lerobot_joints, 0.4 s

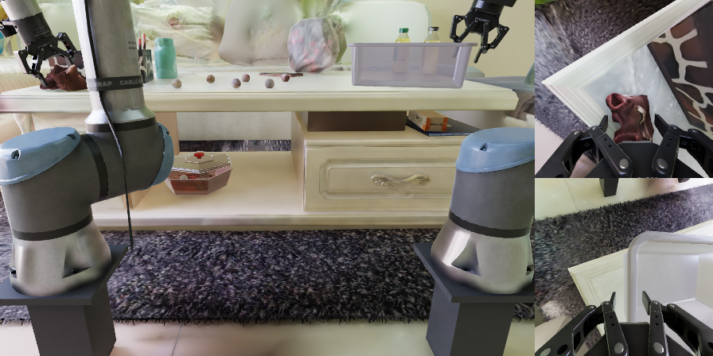R joints -102 -98 -83 -87 104 -174, 534 -535 77, 8 24 -97, 30 92 25, 53. L joints -44 -94 -97 -76 71 -10, 529 575 26, 28 -19 -94, 77 -54 34, 88. Camera -559 3 121, 94 0 -34, 0 -100 -1
{"right_j1.pos": -102.1, "right_j2.pos": -98.5, "right_j3.pos": -82.8, "right_j4.pos": -87.1, "right_j5.pos": 104.1, "right_j6.pos": -174.0, "right_grip.pos": 60, "left_j1.pos": -44.3, "left_j2.pos": -93.9, "left_j3.pos": -97.0, "left_j4.pos": -75.8, "left_j5.pos": 70.5, "left_j6.pos": -10.3, "left_grip.pos": 100}

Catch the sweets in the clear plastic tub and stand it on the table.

{"right_j1.pos": -102.1, "right_j2.pos": -98.5, "right_j3.pos": -83.5, "right_j4.pos": -86.5, "right_j5.pos": 104.1, "right_j6.pos": -173.9, "right_grip.pos": 60, "left_j1.pos": -44.3, "left_j2.pos": -93.9, "left_j3.pos": -97.0, "left_j4.pos": -75.8, "left_j5.pos": 70.5, "left_j6.pos": -10.2, "left_grip.pos": 100}
